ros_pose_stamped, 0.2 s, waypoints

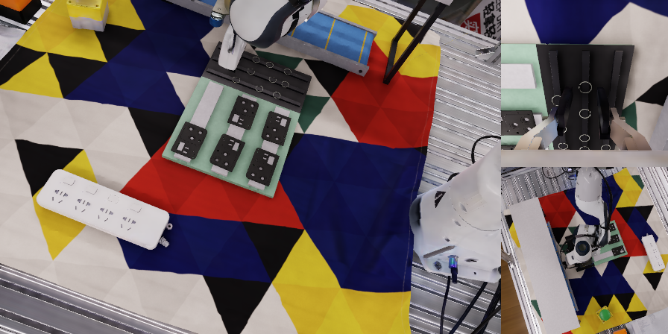R 501 -215 33, 0 0 -100, 1 -100 0, 28. Camera 399 423 743, -1 -49 -87, -94 -30 18
pose: {position: {x: 0.5005, y: -0.2146, z: 0.0331}, orientation: {x: -1.000, y: -0.005, z: 0.001, w: 0.000}}
gripper: {position: 0.0278}

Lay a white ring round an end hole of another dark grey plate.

pose: {position: {x: 0.5046, y: -0.2159, z: 0.0247}, orientation: {x: -1.000, y: -0.004, z: 0.000, w: -0.002}}
gripper: {position: 0.0270}
